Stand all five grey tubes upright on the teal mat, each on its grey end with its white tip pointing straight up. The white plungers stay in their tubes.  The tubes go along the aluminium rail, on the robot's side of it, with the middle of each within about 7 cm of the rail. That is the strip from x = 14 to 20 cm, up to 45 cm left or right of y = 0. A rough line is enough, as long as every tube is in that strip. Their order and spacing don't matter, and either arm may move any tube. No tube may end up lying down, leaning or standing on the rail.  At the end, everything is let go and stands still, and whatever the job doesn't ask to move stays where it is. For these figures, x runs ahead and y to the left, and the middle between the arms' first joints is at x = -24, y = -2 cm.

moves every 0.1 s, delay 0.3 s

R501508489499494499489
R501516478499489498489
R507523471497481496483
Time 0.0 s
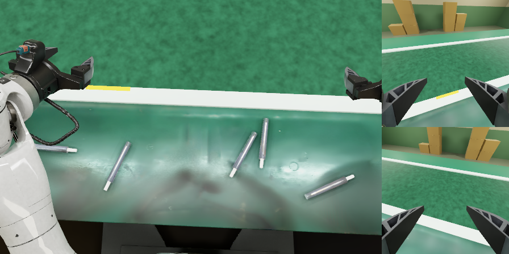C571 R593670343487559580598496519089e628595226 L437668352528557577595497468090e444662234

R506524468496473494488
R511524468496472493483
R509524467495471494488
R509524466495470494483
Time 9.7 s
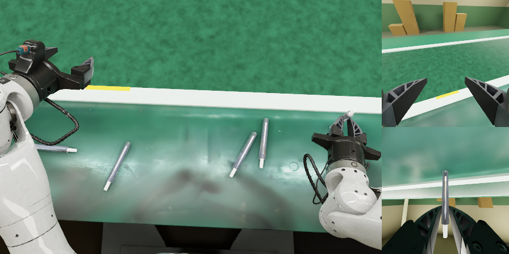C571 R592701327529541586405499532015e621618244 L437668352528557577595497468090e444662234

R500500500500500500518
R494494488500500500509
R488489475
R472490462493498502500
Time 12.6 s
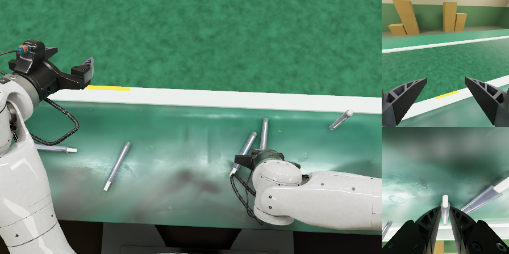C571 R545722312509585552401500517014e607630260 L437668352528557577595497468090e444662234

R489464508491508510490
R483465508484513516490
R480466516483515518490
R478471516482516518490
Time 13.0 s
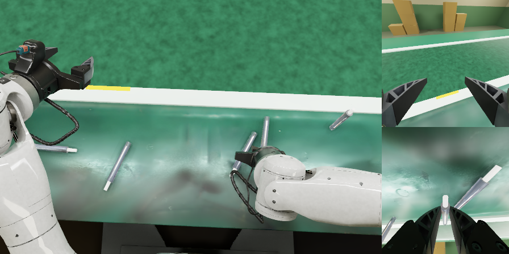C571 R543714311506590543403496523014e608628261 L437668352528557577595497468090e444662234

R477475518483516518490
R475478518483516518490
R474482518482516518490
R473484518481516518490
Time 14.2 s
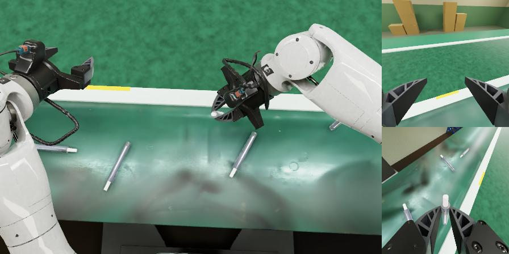C571 R511694327436575484458484589014e595630273 L437668352528557577595497468090e444662234

R490510506488509510490
R494513504493506506490
R497508502497502503490
R499502501
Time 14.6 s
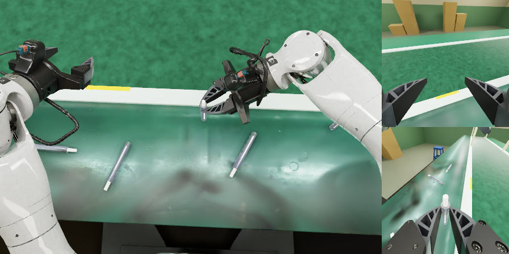C571 R505696331419556482477498597014e589635273 L437668352528557577595497468090e444662234

hold
hold
hold
R500502500500500500507
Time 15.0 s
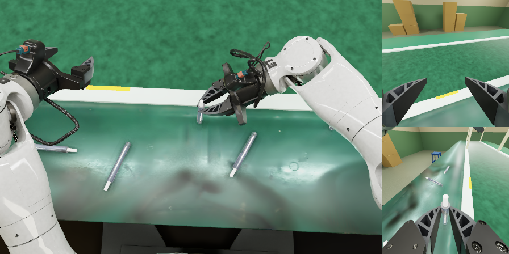C571 R504698331417553482479500598014e586637274 L437668352528557577595497468090e444662234

R500506500
R500508499
R501508499
R501507499
R500506499
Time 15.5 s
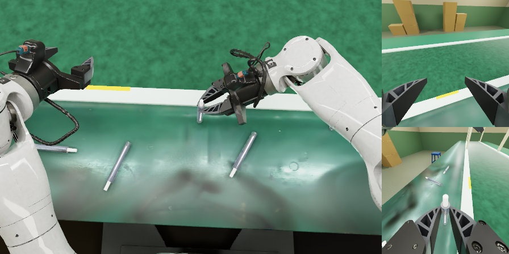C571 R504700331417553482479500598015e585637274 L437668352528557577595497468090e444662234

R500504498500500500516
R500502498500500500516
R500501499500500500526
R500500499500500500518
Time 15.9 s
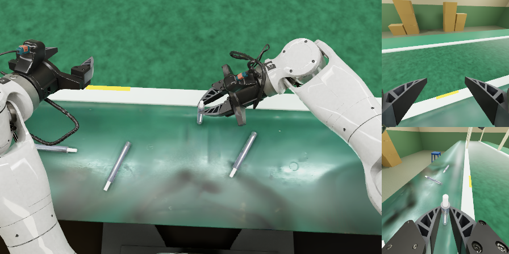C571 R504701331417553483479500598020e585637274 L437668352528557577595497468090e444662234

R512494500500500500509
R524487502
R534484498506494492500e528479500
R536483491512487485500e533471501
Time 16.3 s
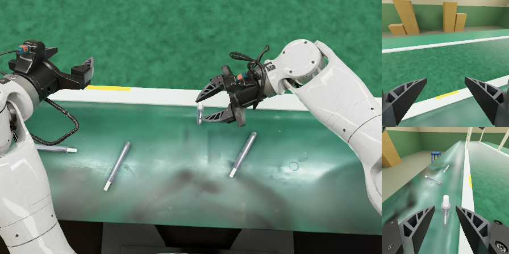C571 R506701331417553482479500598045e587636274 L437668352528557577595497468090e444662234

R529489483515483482500
R523496478515483481500
R516500473515482481500
R513501472515482481500
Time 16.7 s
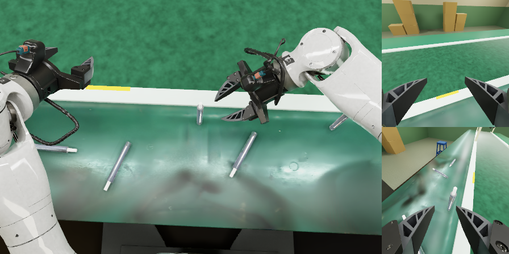C571 R519695328431569479464492593045e596629273 L437668352528557577595497468090e444662234

R509505471514482481500e510481502
R508507470514482481500e506482505
R508512472515481480500
R505514473514481480500
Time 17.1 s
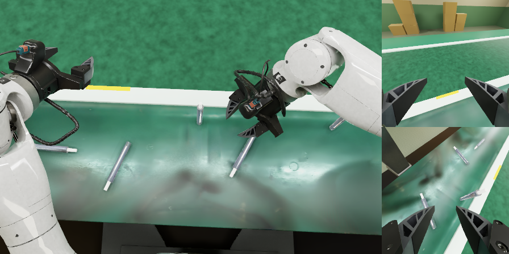C571 R525696317460590482440488579045e602622272 L437668352528557577595497468090e444662234

R502515478512483483500
R500516482511485485500
R500517489507490490500e486495514
R498517492504493494500e488494512
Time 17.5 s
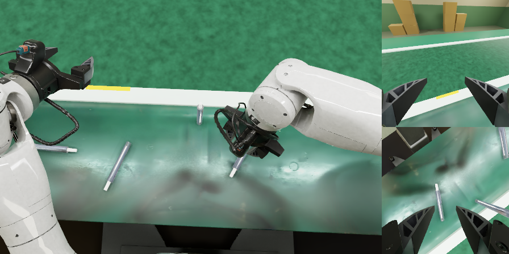C571 R528702308491599496419495559045e601618275 L437668352528557577595497468090e444662234

R502510498502497496500
R501504498
hold
hold
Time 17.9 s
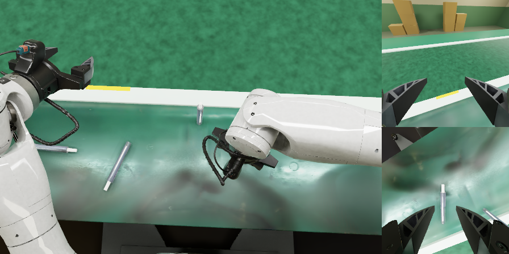C571 R528708305502600503413500550045e597618279 L437668352528557577595497468090e444662234

hold
R501514499500501500495
R502528497500501500495
R503532495500501500490
R502527496500501500492
R502519498500500500492
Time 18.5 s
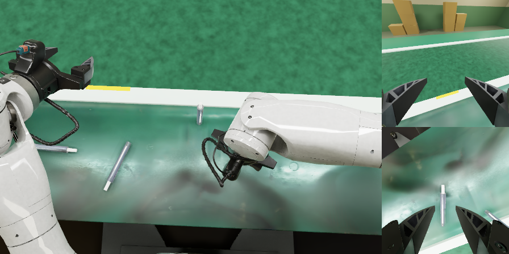C571 R528713305502600503414500551042e596619279 L437668352528557577595497468090e444662234

R501512499
R500506499500500500468
R500502499499500500469
R500501500500500500484e498497503
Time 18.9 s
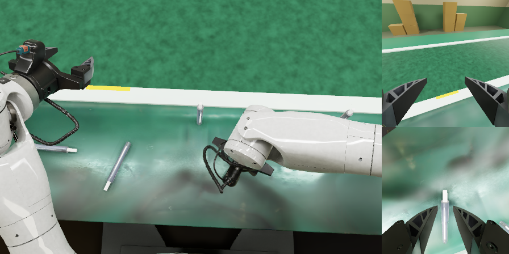C571 R529721304501600504414499551031e595623278 L437668352528557577595497468090e444662234

R500501500500500500486
R500486501499502502486
R499472502499503504486
R497466509498510513490
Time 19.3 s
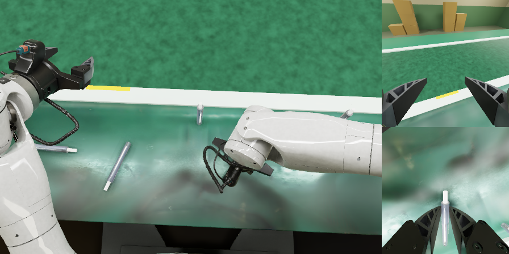C571 R529722304501600503414499551015e596622278 L437668352528557577595497468090e444662234

R495468510495516521490
R499472513494519524490
R498476513494518524490
R499480515494519523490
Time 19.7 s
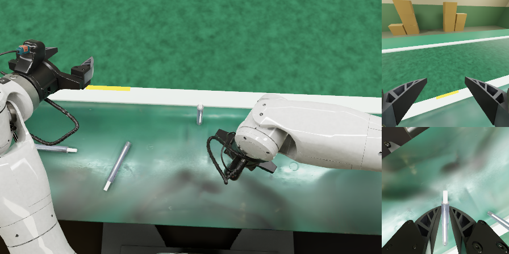C571 R527710306484599499423488563015e603619273 L437668352528557577595497468090e444662234

R498481517494520523490
R499484518494519524490
R499486518494519524490
R500489519494520523490
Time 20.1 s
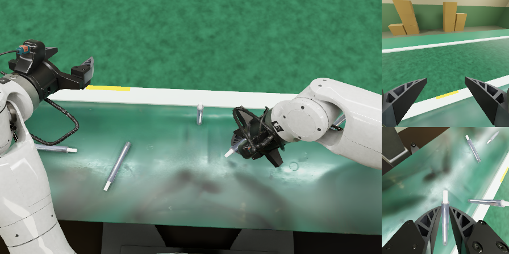C571 R525701311449586500450471582015e613617262 L437668352528557577595497468090e444662234

R499491518494519523490
R499494518494519523490
R498495518493519523490
R499498516493518523490
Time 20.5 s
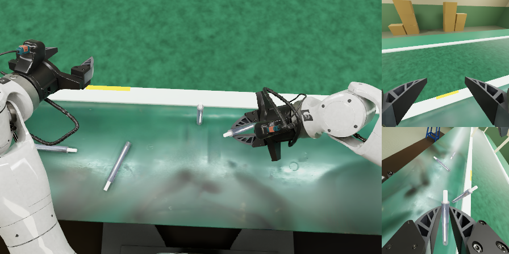C571 R523695318423563511486466593015e616619255 L437668352528557577595497468090e444662234

R498499515493518524490
R498502513493519524490
R498504513493519524490
R498506510494517521490
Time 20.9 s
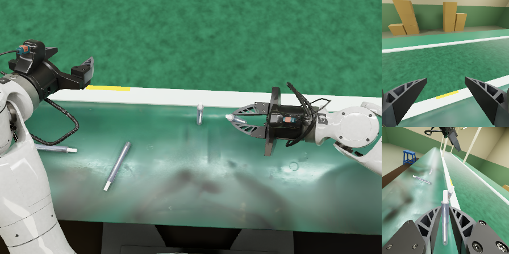C571 R522693325411534530522476594015e615625251 L437668352528557577595497468090e444662234

R498508509494515519490
R498510507496510514490
R498513505497506508490
R499507504499503503490
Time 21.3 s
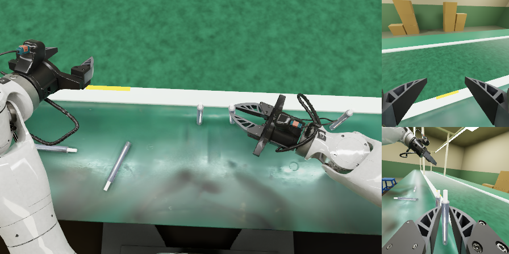C571 R522694329414508550550495587015e611633248 L437668352528557577595497468090e444662234

R499502502
R500499502
R500499502
R500499502
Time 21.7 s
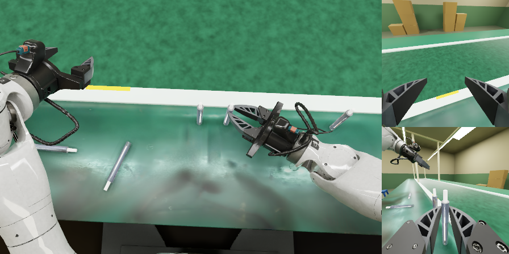C571 R522698330416504554554500584015e607638248 L437668352528557577595497468090e444662234

hold
hold
hold
hold
hold
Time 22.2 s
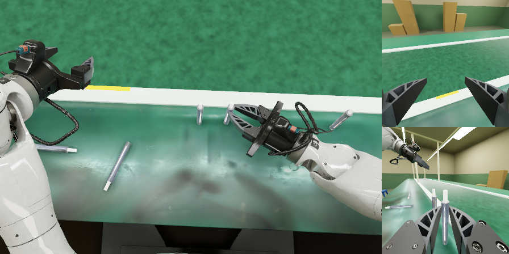C571 R522697330416504555555500584015e607638248 L437668352528557577595497468090e444662234

R500504500499500501506
R500507500
R500509499
R500509498
R500507498 Le510501505
R499505498 Le512501506
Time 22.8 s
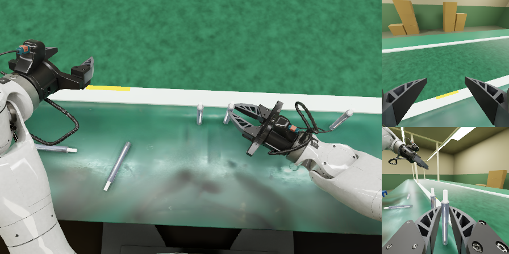C571 R522699331416503555555501584015e606639249 L437668352528557577595497468090e444662234

R499503498500500500516 L501498501
R499501498500500500516
R500501498500500499526
R500501498499499499517e500504493
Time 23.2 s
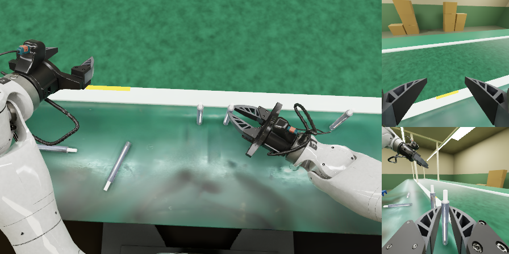C571 R522701331416503555555501584020e605640249 L437667352528557577595497468090e446663235

R510499492499499500509e506500488 L503508488499500500489e515501494
R522494488 L506516477498501501489e521502482
R532483482 L509526461495501501483
R535469479 L510532450492502503488
